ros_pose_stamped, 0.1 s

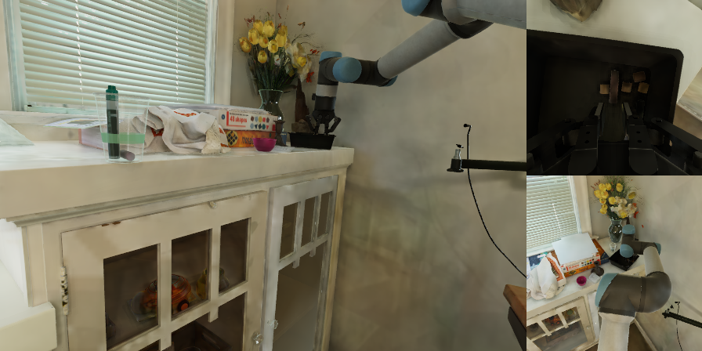R 660 -632 425, 7 -16 -98, -94 -33 -1, 21. Camera 389 492 466, 40 -90 -17, -91 -42 6
pose: {position: {x: 0.6598, y: -0.6320, z: 0.4254}, orientation: {x: 0.812, y: -0.577, z: 0.077, w: 0.047}}
gripper: {position: 0.0212}

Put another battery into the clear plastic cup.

pose: {position: {x: 0.6619, y: -0.6392, z: 0.4120}, orientation: {x: 0.813, y: -0.575, z: 0.076, w: 0.044}}
gripper: {position: 0.0211}
